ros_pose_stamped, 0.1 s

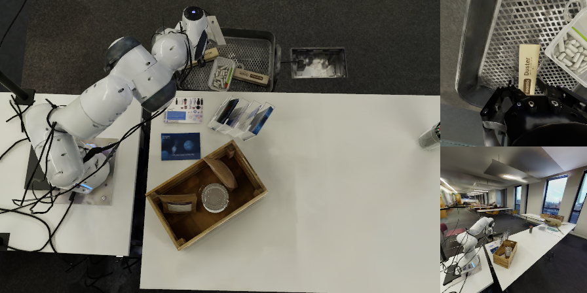R 361 512 -72, 0 0 -100, 38 -93 0, 63. Camera 485 -289 1517, -1 26 -97, 100 4 0
pose: {position: {x: 0.3605, y: 0.5123, z: -0.0720}, orientation: {x: 0.981, y: 0.193, z: -0.001, w: 0.001}}
gripper: {position: 0.0627}

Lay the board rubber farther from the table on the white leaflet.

pose: {position: {x: 0.3607, y: 0.5128, z: -0.0693}, orientation: {x: 0.981, y: 0.193, z: 0.001, w: 0.001}}
gripper: {position: 0.0631}
